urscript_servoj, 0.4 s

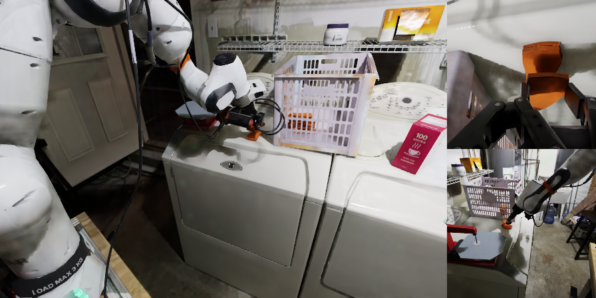R joints 0 25 2 -117 16 175 -19, 723 11 54, 53 6 -84, -12 99 0, 45. Camera 44 -455 449, 62 58 -52, 67 -75 -4
servoj([0.0007, 0.4372, 0.0360, -2.0471, 0.2766, 3.0596, -0.3347])
rq_move(126)

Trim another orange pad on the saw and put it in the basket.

servoj([0.1461, 0.2703, -0.0174, -2.0545, 0.1849, 2.8821, -0.2373])
rq_move(240)
